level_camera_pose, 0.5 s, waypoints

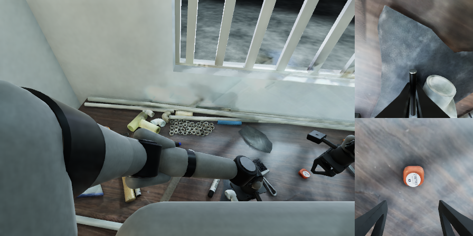R 526 596 323, -8 99 15, 86 0 51, 60. L 233 669 243, -2 100 -2, -96 -3 -29, 7. Base. Camera 686, 0 72 70, 100 0 0
R631649331492599515586500551060 L558667311498600498404497471007 B500500500

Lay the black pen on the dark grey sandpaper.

R631649331492599514586500551061 L559667311499600499404499472000
